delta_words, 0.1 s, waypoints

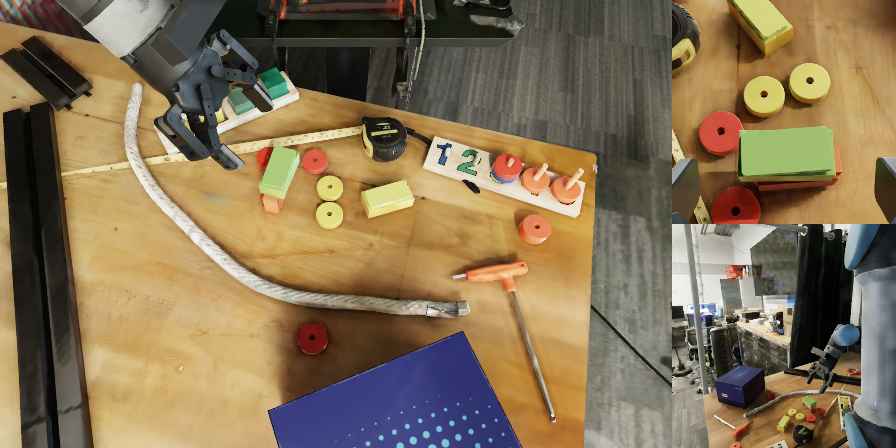R -101 449 349, 55 81 -19, -31 -1 -95, 84. Camera 559, 0 89 45, 100 0 0

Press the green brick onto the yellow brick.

R right 8 down 15 near 3 tipaway 0 close 1
